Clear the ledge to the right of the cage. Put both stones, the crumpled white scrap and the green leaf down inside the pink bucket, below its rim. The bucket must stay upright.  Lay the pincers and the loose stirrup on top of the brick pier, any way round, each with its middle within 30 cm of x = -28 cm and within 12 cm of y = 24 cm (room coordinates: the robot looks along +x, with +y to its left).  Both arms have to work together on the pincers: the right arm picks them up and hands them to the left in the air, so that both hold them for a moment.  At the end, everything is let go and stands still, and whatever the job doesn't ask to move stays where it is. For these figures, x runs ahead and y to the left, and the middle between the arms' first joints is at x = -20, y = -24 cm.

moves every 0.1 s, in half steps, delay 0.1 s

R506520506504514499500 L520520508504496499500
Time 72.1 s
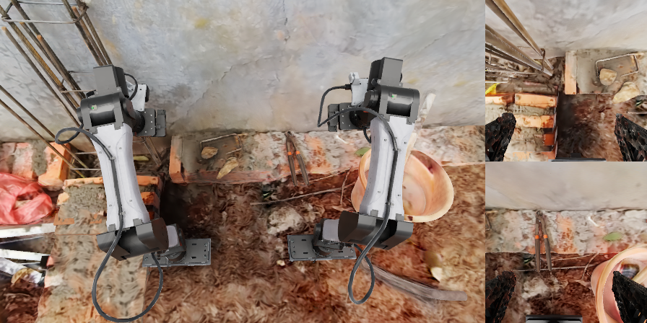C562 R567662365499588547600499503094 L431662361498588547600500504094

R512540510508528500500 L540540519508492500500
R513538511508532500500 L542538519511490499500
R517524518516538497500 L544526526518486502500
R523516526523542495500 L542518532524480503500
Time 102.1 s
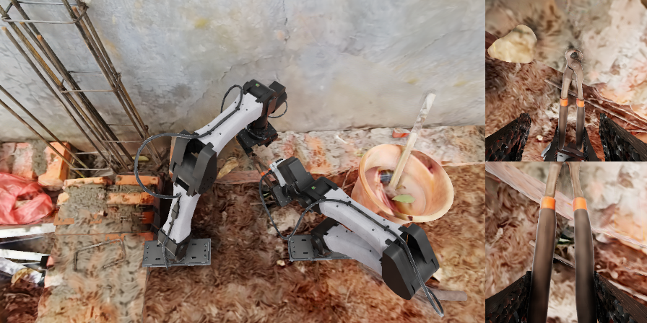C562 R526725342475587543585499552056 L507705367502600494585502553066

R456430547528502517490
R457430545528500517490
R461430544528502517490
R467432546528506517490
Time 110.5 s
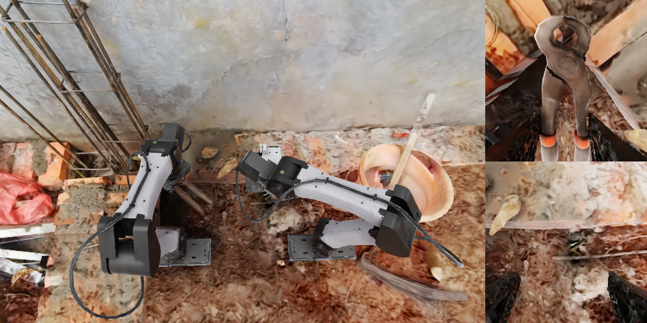C562 R514705342499588547600501499086 L436713344483597514558498581046

R497488518502528494494 L425504485499504510490
R489490522500530492500 L410504480499500510490
R497490518500526492500 L434504490500504508490
R494492519500526492500 L439504494500506506490
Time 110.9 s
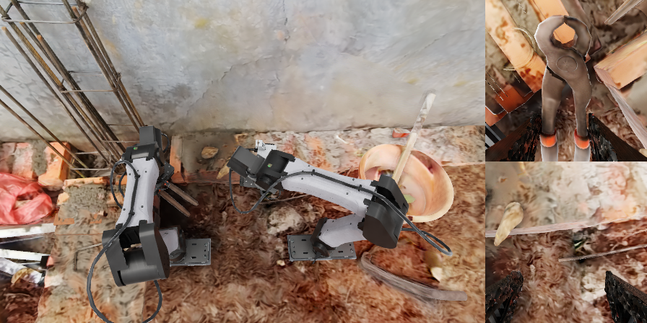C562 R510706344503589545599502490080 L426713341480597513554500584046

R492492518500528492500 L432504496501506504490
R484494524499530491500 L414504492501502503490
R494496519500524492500 L434504498501504503490
R494498519500524492500 L436502505501508503490
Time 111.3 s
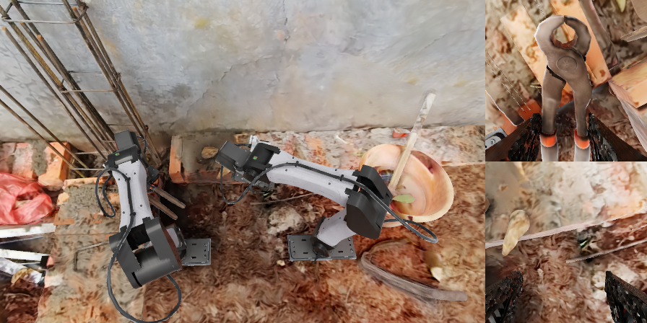C562 R505706347507590543598502480080 L415712337479597511550501587046

R492502520499526491500 L429502507500508500490
R478504529496530492500 L410500505500504500490
R491504522499526491500 L424494514503506503490
R493508521496526492500 L423492518504508501490
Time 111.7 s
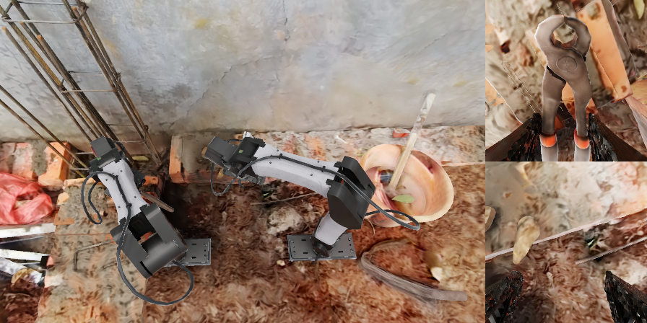C562 R499707350511591541596502471080 L405714333481598507547502588046

R492510520494528492500 L418496514503506499490
R479514527494530492500 L401500509500502494490
R490514520494526492500 L422502509
R494520519492526491500 L426508508498506493490
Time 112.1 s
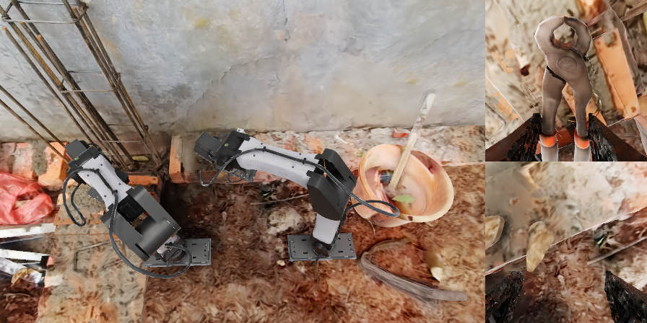C562 R492710354514591538592503460080 L392714332485599505544502590046

R493522523492530493500 L425516506496504486490
R485528529490532493500 L418524502492502479490
R485542529490534493500 L433538494487502473490
R490546524488534492500 L463544491485504468490
